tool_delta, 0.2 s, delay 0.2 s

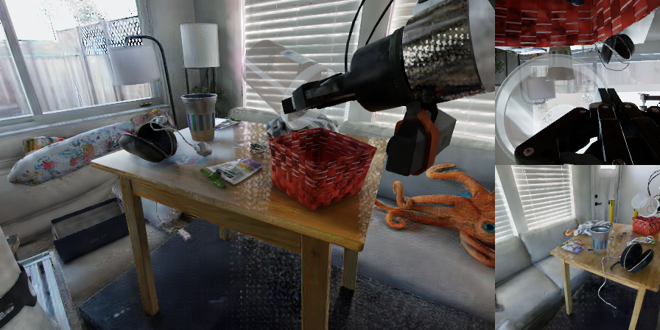R 66 72 398, -62 36 69, -75 -1 -66, 5. Camera 226, -1 39 92, 100 2 0

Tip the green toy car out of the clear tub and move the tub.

R500501503500500501495
